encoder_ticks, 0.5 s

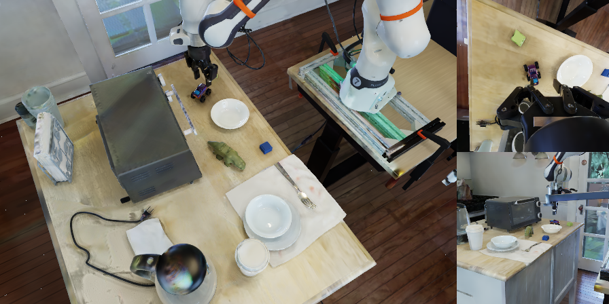R joints -16 22 -18 -117 16 135 -58, 498 -307 103, 2 9 -100, -25 96 8, 55. Camera 898 475 1015, -29 -45 -85, -84 54 1
1864,2296,1848,716,2229,3587,1390,55

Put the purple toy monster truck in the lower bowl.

1887,2328,1836,727,2176,3634,1390,55
